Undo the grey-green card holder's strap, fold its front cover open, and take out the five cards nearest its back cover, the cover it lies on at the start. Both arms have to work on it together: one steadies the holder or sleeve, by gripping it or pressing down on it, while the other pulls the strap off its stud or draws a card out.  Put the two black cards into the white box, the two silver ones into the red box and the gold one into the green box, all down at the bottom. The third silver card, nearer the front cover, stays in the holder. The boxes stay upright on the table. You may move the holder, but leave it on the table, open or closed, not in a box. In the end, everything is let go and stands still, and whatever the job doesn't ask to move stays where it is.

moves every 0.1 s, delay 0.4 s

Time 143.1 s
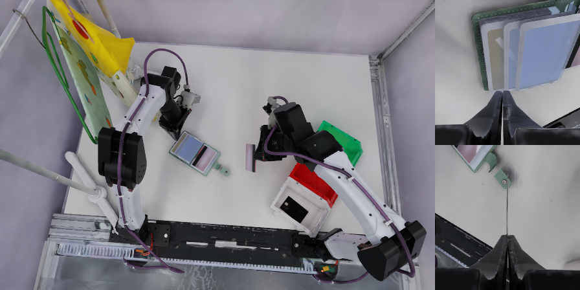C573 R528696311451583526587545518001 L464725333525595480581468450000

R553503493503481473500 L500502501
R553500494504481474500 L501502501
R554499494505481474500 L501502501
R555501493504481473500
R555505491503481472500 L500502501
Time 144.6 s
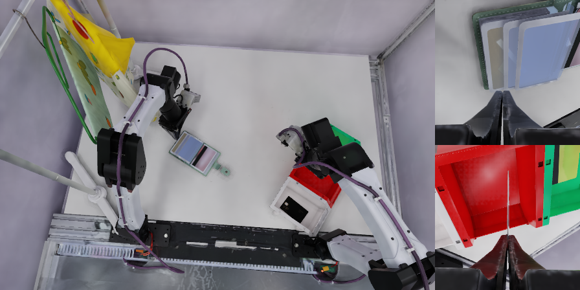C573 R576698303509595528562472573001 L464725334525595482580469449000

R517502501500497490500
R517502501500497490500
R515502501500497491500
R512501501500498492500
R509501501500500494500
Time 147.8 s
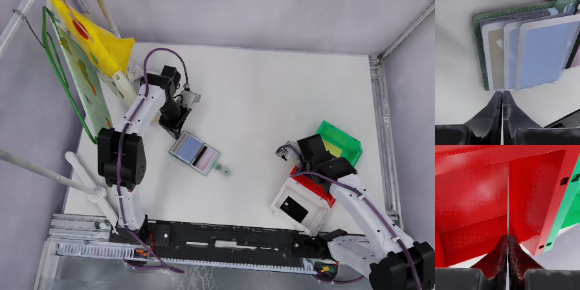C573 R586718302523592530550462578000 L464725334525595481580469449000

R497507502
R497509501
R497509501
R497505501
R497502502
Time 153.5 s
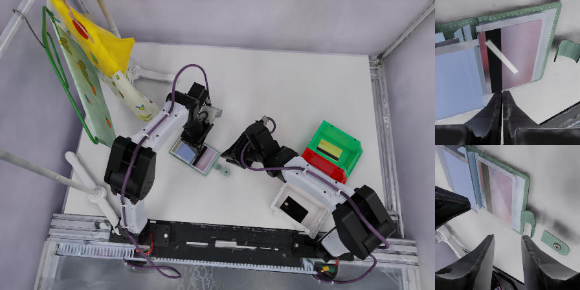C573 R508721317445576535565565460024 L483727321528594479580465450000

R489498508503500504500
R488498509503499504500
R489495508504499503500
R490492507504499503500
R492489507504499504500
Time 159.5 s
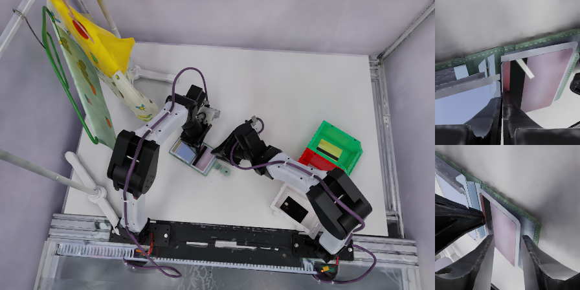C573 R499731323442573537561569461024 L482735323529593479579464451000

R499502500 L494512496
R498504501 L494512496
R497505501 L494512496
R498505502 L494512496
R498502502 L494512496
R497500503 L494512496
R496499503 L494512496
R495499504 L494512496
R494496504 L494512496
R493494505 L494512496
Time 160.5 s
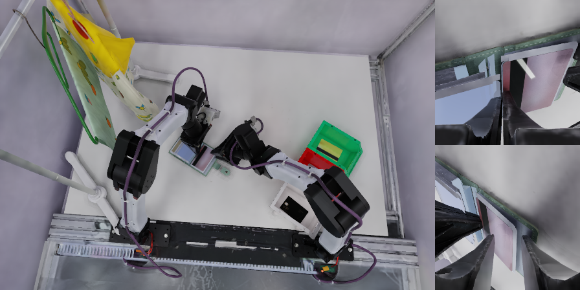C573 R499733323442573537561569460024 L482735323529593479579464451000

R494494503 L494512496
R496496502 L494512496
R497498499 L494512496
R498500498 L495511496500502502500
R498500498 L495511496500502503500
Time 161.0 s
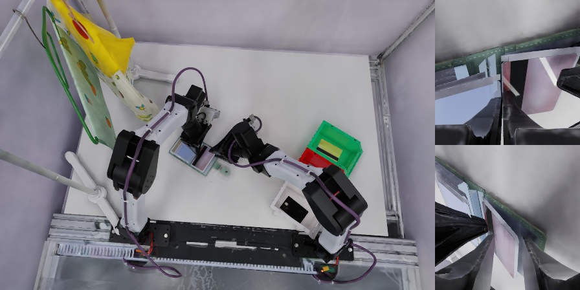C573 R497732325442572537561569461024 L482735323530593479579464451000

R498500498 L494511496500502503500
R499500498 L494511496500502503500
R499500498 L495511496500502503500
R499501498 L495511496500502503500
L495511496500502503500
L494511496500502503500
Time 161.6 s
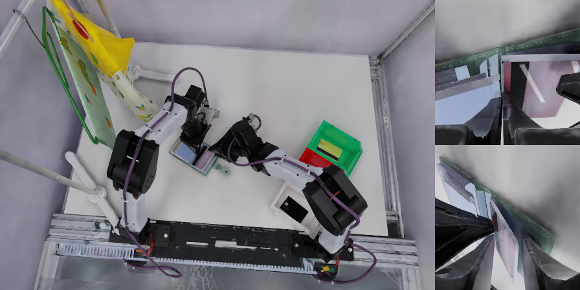C573 R497731325442572538561569461024 L482735323530593479579463451000

L495511496500502503500
L495511496500502503500
L495499498500502503500
L495488500500502503500
L495476502500502503500
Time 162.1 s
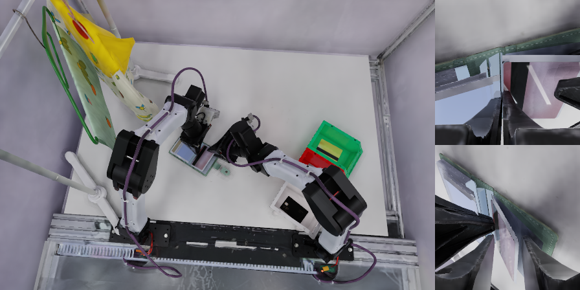C573 R496731325442572537561569461024 L482735323530593479579463451000

L496466505501502502500
L498468505
L498476503
L484478505501500502500
L471475511502500503500
L470475515503500503500
R493496498 L466480520504500502500
R486491497 L464485520503502502500
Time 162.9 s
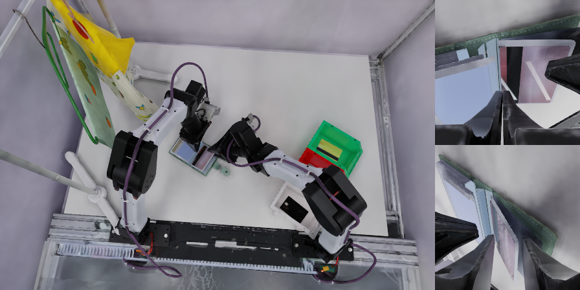C573 R496731325442572537561569461024 L481730324528593478579465450000

R485490496 L471489516502502501500
R480484499 L478499512
R481483503 L486510506
R479482509 L494508502
R478484512 L497504502
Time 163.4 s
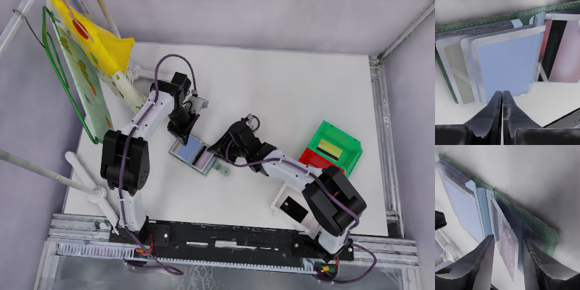C573 R495730324443573537561569461024 L470727330526594481580467450000

R477492512 L497505501
R478499511 L497507500
R479507509497500498500 L497511499
R480511507498500498500 L497513499
R483514506 L498514500
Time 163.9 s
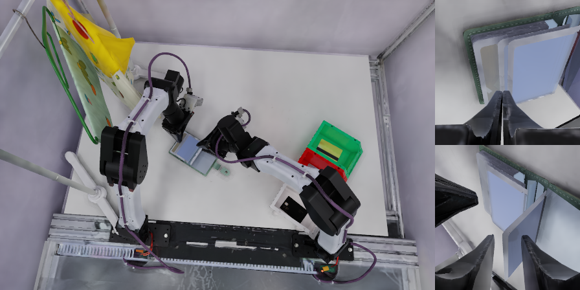C573 R486723328441571539560570462024 L466729333526595480580468449000

R485515506 L498514501
R496503500 L498511501
R506489494 L498511499
R519487482502500503500 L498511499
R529487472504500506500 L498511499
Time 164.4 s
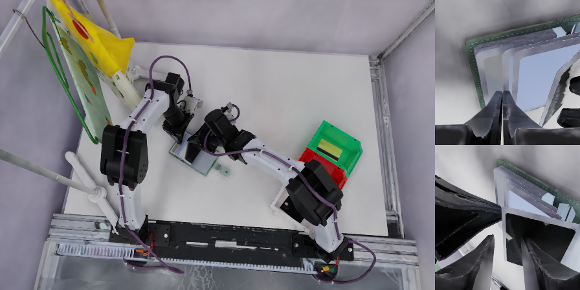C573 R478726332442573537561569461024 L466732332526595480580467449000

R528486473505499507500 L498511499
R521485479507499510495 L498511499
R512481488510499513495 L498511499
R510480489510499514500 L498511499
R507477492510499514500 L498511499
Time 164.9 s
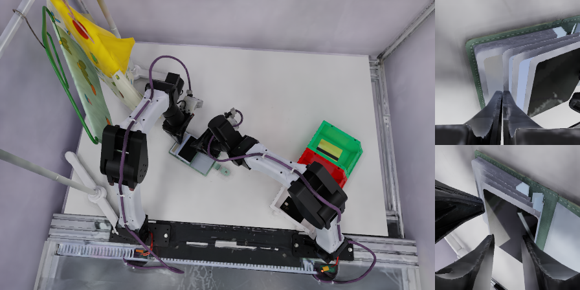C573 R481728328442573537561568460024 L466732332526594480580467449000

R501472496510499514500 L498511499
R495474501509499512500 L498511499
R491477504507499510500 L498511499
R490481507506499508500 L498511499
R491486507504499507500 L498511499
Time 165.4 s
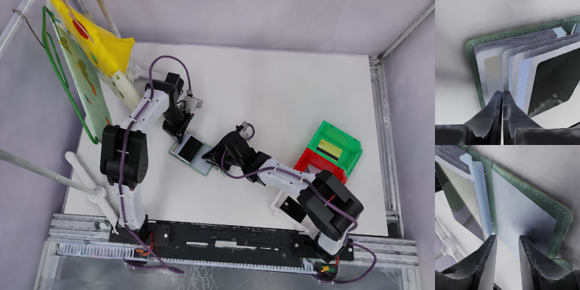C573 R491732318440569539558572462019 L466732332526594480580467449000

R491490506503499506500 L498511499
R491493506503499505500 L498511499
R491494506502499504500 L498511499
R492493505502499504500 L498511499
R493490504502498504500 L498511499
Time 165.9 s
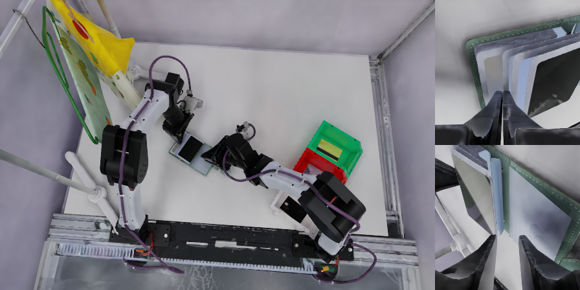C573 R490729319436564543554577465019 L466732332526594480580467449000

R494490502502498504500 L498511499
R494491502502498504500 L498511499
R495491502502498504500 L498511499
R495492502502499504500 L498511499
R496493502502499503500 L498511499
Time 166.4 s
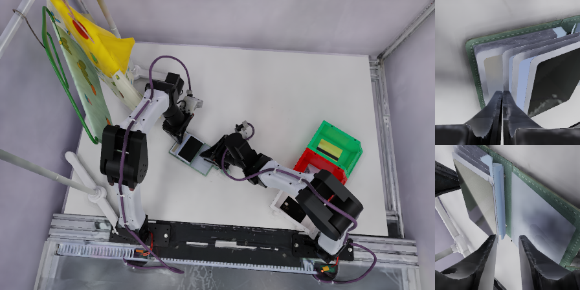C573 R489730320436563543553577466019 L466732332526594480580467449000

R498496502 L498511499
R499498501 L498511499
L498511499
L498511499
L498511499
L498511499
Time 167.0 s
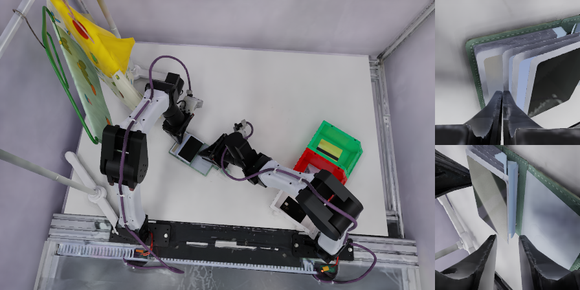C573 R487728321433560544551580468019 L466732332526594480580467449000

R498502502 L498511499
R497504504 L498511499
R495505506 L498511499
R496506506 L498511499
R496507504 L498511499
R496507504 L498511499
R496507503 L498511499
R498505502 L498511499
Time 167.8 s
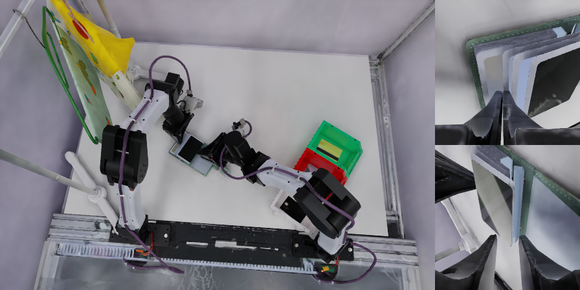C573 R486728322433560544550580468019 L466732332526594480580467449000

R499502501 L498511499
L498511499
L498511499
L498511499
L498511499
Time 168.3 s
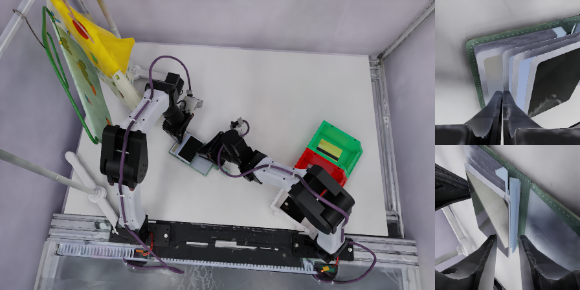C573 R485730323433560543551580468019 L466732332526594480580467449000

L498511499
L498511499
L498511499
L498511499
L498511499
L498511499
L498511499
R498501501 L498511499
R497502502 L498511499
R496504502 L498511499
R496506501 L498511499
R497505500 L498511499
R498503500 L498511499
R499501499500500500495 L498511499
R499501499499500500495 L498511499
R499502498499500500491 L498511499
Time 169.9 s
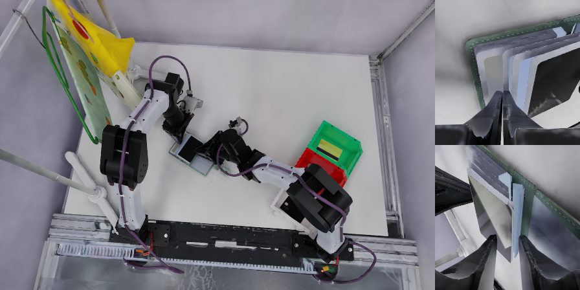C573 R484731324433560544550580468019 L466732332526594480580467449000

R499502498499500500493 L498511499
R500502498499500500494 L498511499
R500501498500500500495 L498511499
R499500498500500500495 L498511499
R500500498 L498511499
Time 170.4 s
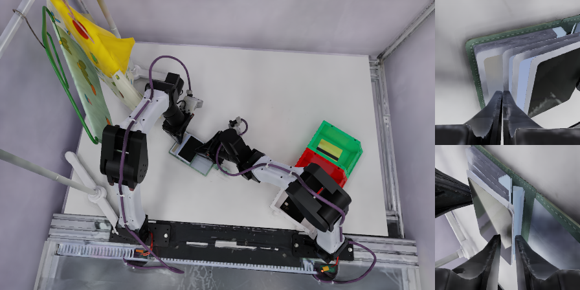C573 R483731325433560544550580468013 L466732332526594480580467449000

R500500499 L498511499
R500501499 L498511499
R500500499500500500505 L498511499
R500500499 L498511499
L498511499
L498511499
L498511499
L498511499
L498511499
L498511499
L498511499
L498511499
L498511499
L498511499
L498511499
L498511499
R503501497 L498511499
R505500496 L498511499
R508500494 L498511499
R510500493 L498511499
R512500492 L498511499
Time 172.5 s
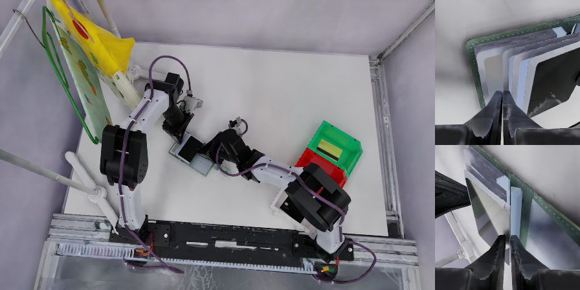C573 R483731325433560544550580468005 L466732332526594480580467449000

R513499491498499497500 L498511499
R512499493498499497500 L498511500
R512499494498499497500 L498511499
R513499494499499497500 L498511499
R512499494 L498511499
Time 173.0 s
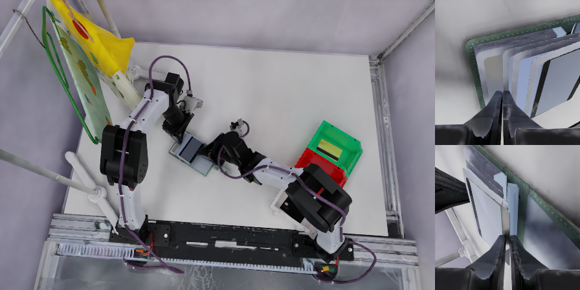C573 R484731324432558545548582468004 L466732332526594480580467449000

R510499496 L498511499
R508499499 L498511499
R507499499 L498511499
R507499499 L498511499
R507498499 L498511499
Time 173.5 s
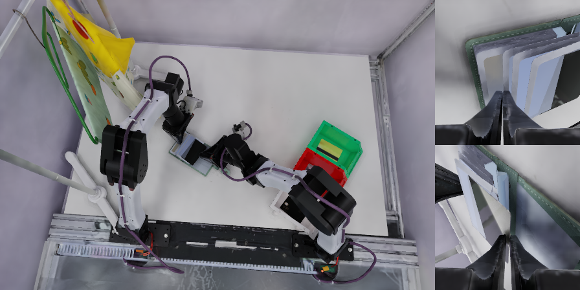C573 R486731322432559545549581468004 L466732332526594480580467449000

R507498499 L498511499
R506499500 L498511499
R503500500 L498511499
L498511499
L498511499
L498511499
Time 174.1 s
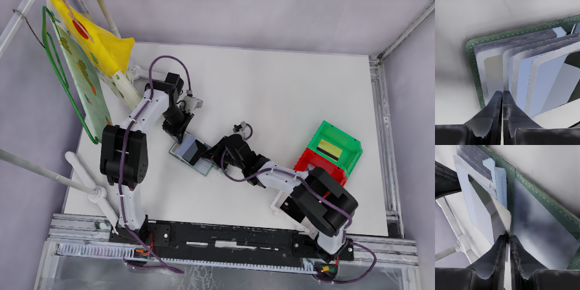C573 R487731321433559544550580468004 L466732332526594480580467449000

L498511500
L498511499
R500500501500500500516 L498511500
R500500501500500500516 L498511499
R500499501500500501513 L498511499
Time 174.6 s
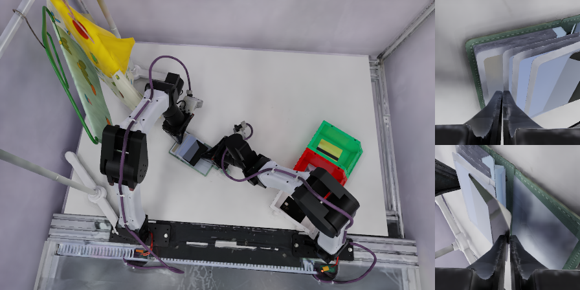C573 R488731320433560543551580468004 L466732332526594480580467449000

R499497503 L498511499
R499497504 L498511499
R499497504 L498511499
R499497504 L498511499
R497497504502501504500 L498511499
R495496505503501506500 L498511499
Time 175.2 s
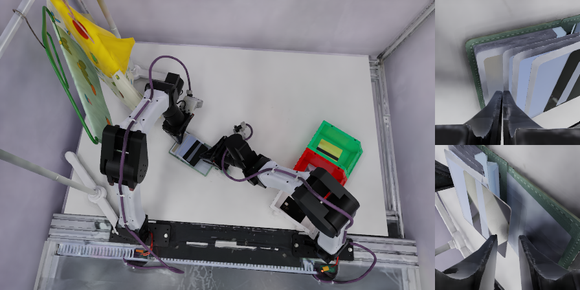C573 R488732319433561542552579468019 L466732332526594480580467449000

R494499504503501506500 L498511500
R495504503503501506500 L498511500
R496507502501501504500 L498511500
R498510501 L498511499
R499512499498501500495 L498511500
R500511499498501500495 L498511500
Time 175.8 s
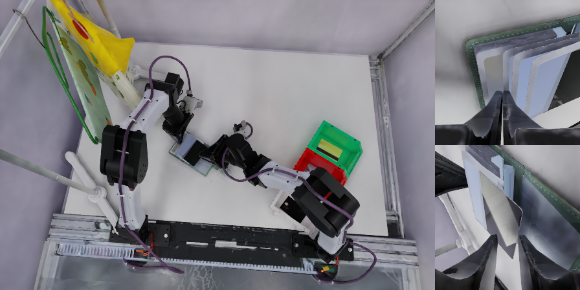C573 R487730321431557544549582471019 L466732332526594480580467449000

R500512498498501499491 L498511499
R500513498497500499493 L498511499
R501512498497500499494 L498511499
R500509498498500499495 L498511499
R500503499 L498511499
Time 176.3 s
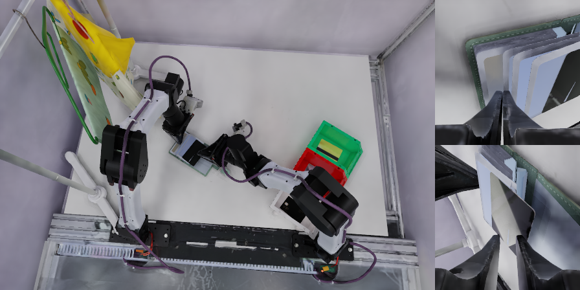C573 R486728322429553546545585473014 L466732332526594480580467449000

L498511499
L498511499
L498511499
R502502498 L498511499
R504504496 L498511499
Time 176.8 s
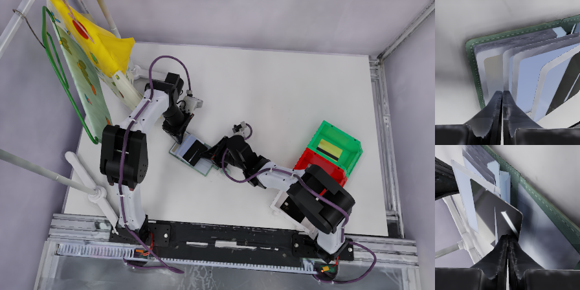C573 R486731321429554545546584471000 L466732332526594480580467449000

R507505495 L498511499
R509503494 L498511500
R509499495 L498511499
R509496496 L498511499
R510492497 L498511499
R512493496 L498511499
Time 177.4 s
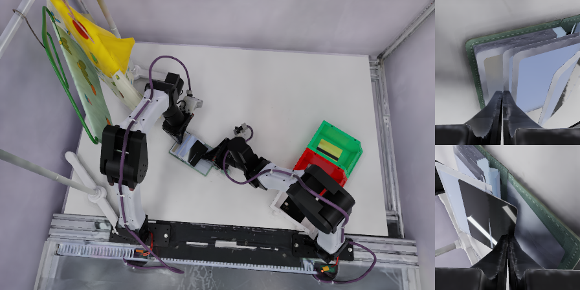C573 R488733320430555545547583470000 L466732332526594480580467449000

R513491495502500501500 L498511499
R512488495503500502500 L498511499
R511484495505500504500 L498511499
R510480496506500506500 L498511500
R510473497506500507500 L498511500
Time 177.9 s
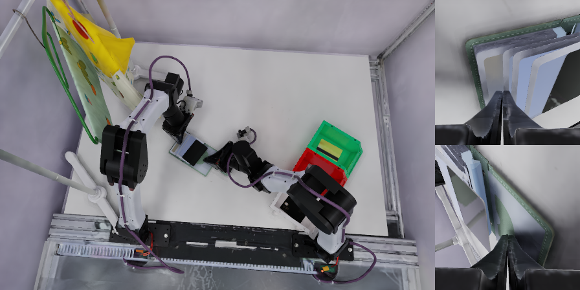C573 R490735318429554545545584470000 L466732332526594480580467449000

R510466498507500507500 L498511499
R509458498506500506500 L498511499
R508451498506500506500 L498511500
R504459500505499504500 L498511499
R504475499502500502500 L498511499
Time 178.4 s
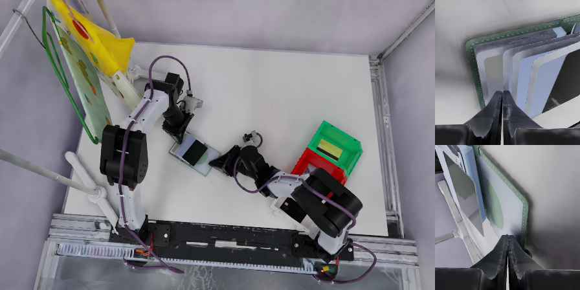C573 R495734315428552546543586471000 L466732332527594480580467449000

R503492499 L498511499
R503499498 L498511499
R503498499 L498511499
R503497499 L498511499
R502496500 L498511499
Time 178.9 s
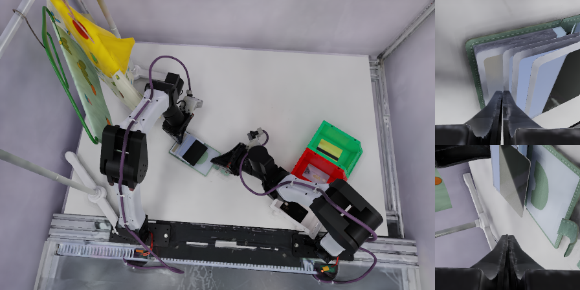C573 R497721314424544549537590476000 L466732332527594480580467449000

R501494500 L498511499
R501494501 L498511500
R500495501 L498511499
L498511499
L498511499
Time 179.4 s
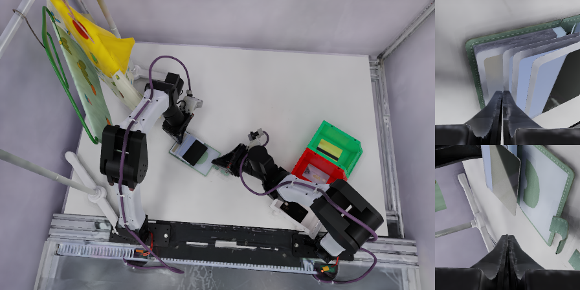C573 R498723314425546548539589474000 L466732332527594480580467449000

L498511499
R493507503499499497510 L498511500
R487514506497499494510 L498511499
R481519509495499492518 L498511499
R479523511495500491509 L498511499
R483525506495500491506 L498511499
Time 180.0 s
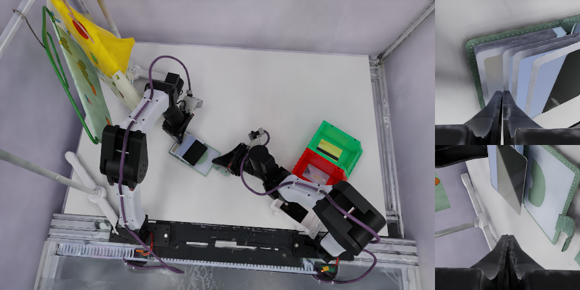C573 R498721314425546548538589475000 L466732332527594480580467449000

R486526502496500492500 L498511500
R488523504498500494500 L498511499
R489518506499501495500 L498511499
R489516506500501496500 L498511500
R489514505501501497500 L498511499
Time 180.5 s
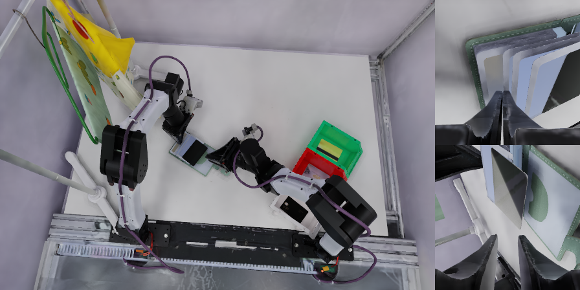C573 R494724317427552545543586471018 L466732332527594480580467449000

R488513506 L498511499
R487513506 L498511499
R486511508 L498511499
R487508507 L498511499
R489507505 L498511500
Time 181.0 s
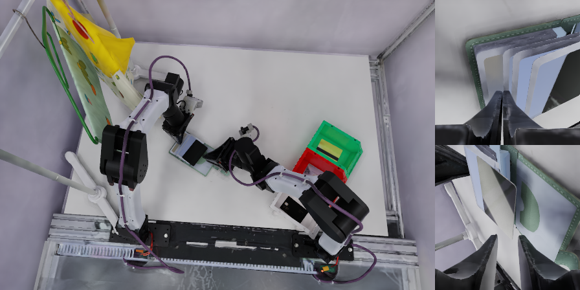C573 R491728318429555544545584469018 L466732332527594480580467449000

R492507503 L498511500
R493507503 L498511499
R493507503 L498511500
R493507503 L498511499
R494506502 L498511499
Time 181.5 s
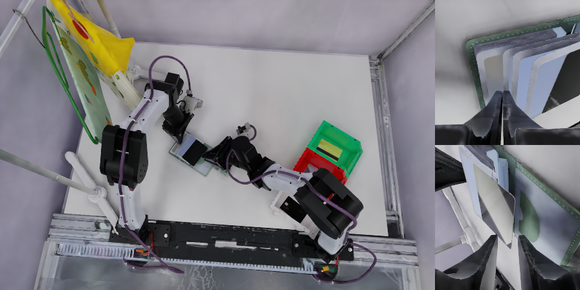C573 R490729319429555544546583469018 L466732332527594480580467449000

R496503502 L498511499
R498499502 L498511499
R499498503 L498511500
R499498501 L498511499
L498511500
L498511499
